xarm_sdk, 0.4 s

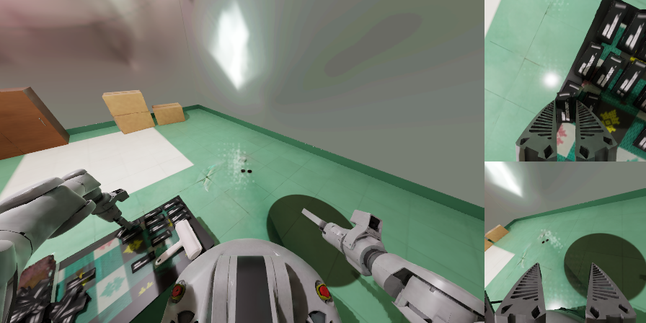R 343 -278 223, 78 -1 -62, -32 -86 -39, 119. L 423 655 27, 5 1 -100, -34 -94 -2, 47. Base. Camera 40 28 733, 81 0 -59, 0 -100 0
right.set_servo_cartesian([343.0, -278.2, 223.0, -148.1, -42.9, -43.5])
right.set_gripper_position(841)
left.set_servo_cartesian([423.3, 654.8, 26.9, -178.7, -2.5, -20.0])
left.set_gripper_position(331)
base.move(0.0, 0.0, 0.0)

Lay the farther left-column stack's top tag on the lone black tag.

left.set_servo_cartesian([423.2, 654.3, 22.9, -178.5, -2.6, -20.0])
left.set_gripper_position(341)
base.move(-0.1, 0.0, 0.0)
